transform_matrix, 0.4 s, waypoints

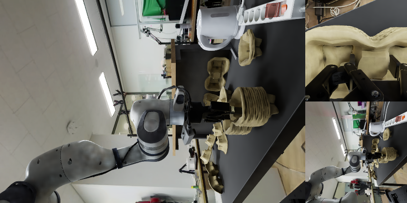R 387 -138 89, -4 3 -100, 40 92 1, 56. Camera -30 -588 298, 73 68 11, 7 9 -99
matrix: -0.915 0.401 -0.035 0.387 0.401 0.916 0.026 -0.138 0.043 0.010 -0.999 0.089; gripper: 0.056

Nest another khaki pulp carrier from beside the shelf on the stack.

matrix: -0.908 0.418 -0.019 0.394 0.418 0.908 0.035 -0.132 0.032 0.024 -0.999 0.085; gripper: 0.082
